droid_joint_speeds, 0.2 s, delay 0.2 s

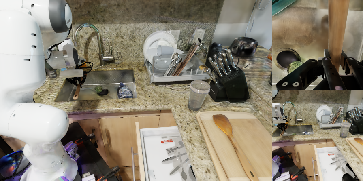R joints 37 23 20 -125 -18 150 13, 308 487 148, 5 4 -100, -83 55 -2, 23. Camera 53 -447 779, 51 61 -61, 77 -64 0

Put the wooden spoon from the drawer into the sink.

[0.14, 0.31, -0.18, 0.11, -0.15, 0.20, 0.12, 1.00]
